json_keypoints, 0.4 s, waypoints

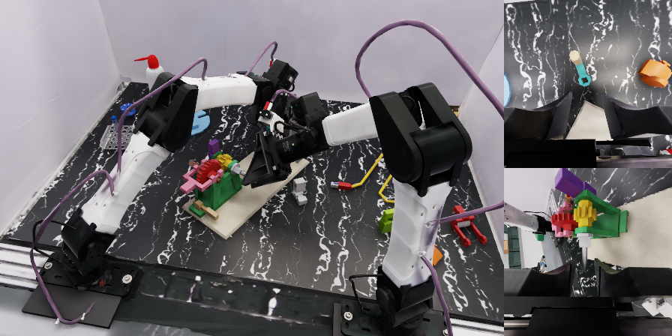R 251 14 98, -9 87 -49, 61 -34 -72, 39. L 532 3 49, 72 -1 -70, -5 -100 -4, 63. Camera -351 -97 716, 71 13 -69, 18 -98 0
{"right": {"points": [262.2, -90.1, 157.3, 233.2, 24.0, 119.7, 269.3, 3.8, 77.2]}, "left": {"points": [446.5, 5.0, 132.8, 530.2, -38.0, 47.6, 534.7, 44.5, 50.5]}}

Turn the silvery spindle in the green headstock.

{"right": {"points": [263.4, -88.5, 159.2, 235.7, 25.7, 120.8, 271.8, 4.8, 78.4]}, "left": {"points": [445.8, 5.3, 130.3, 529.1, -37.5, 44.4, 533.5, 45.6, 47.7]}}
